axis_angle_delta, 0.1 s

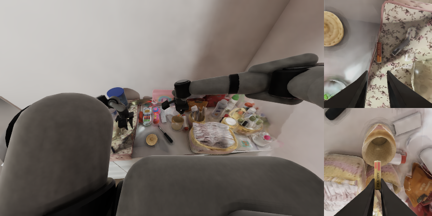R 458 -64 160, 1 -20 -98, 100 9 0, 9. L 397 265 77, -34 -18 -92, -28 96 -8, 29. Base. Camera 65 60 604, 70 0 -72, 0 -100 1

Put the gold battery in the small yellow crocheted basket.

right position: 0.1 0.2 -0.1; rotation: -0.17 -0.61 0.78 0.5; gripper: 0.6
left position: 0.1 0.5 -0.2; rotation: 0.90 -0.33 -0.28 1.3; gripper: 3.0
base: 0.0 0.0 0.0
